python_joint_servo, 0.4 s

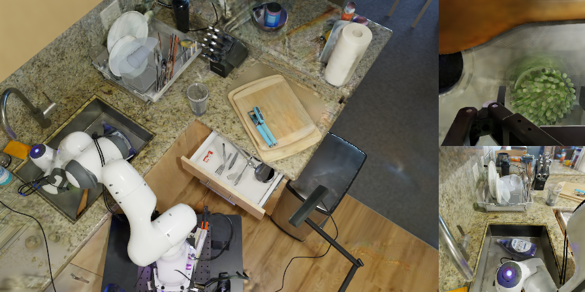R joints 40 52 17 -99 -26 148 -13, 355 540 -142, 1 0 -100, -100 9 -1, 82. Camera -275 -184 1482, 45 0 -89, 0 -100 1
arm.servo_j([0.706, 0.914, 0.291, -1.724, -0.452, 2.579, -0.227])
arm.gripper.move(0.082)

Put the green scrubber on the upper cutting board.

arm.servo_j([0.706, 0.921, 0.292, -1.718, -0.453, 2.580, -0.224])
